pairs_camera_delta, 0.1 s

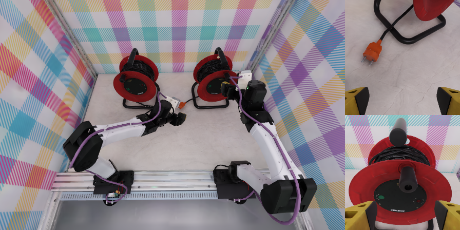R 279 -148 728, -10 -67 73, 99 -9 5, 60. L 28 -13 834, 56 -23 79, 80 38 -46, 69. Camera 858, -1 -50 -86

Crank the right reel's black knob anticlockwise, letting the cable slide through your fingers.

R: position x=+3 y=+7 z=+1 rotation rx=-1.7 ry=+0.4 rz=-0.2 grip=-1 | L: position x=-11 y=+17 z=+10 rotation rx=-1.1 ry=-3.2 rz=-0.4 grip=+1
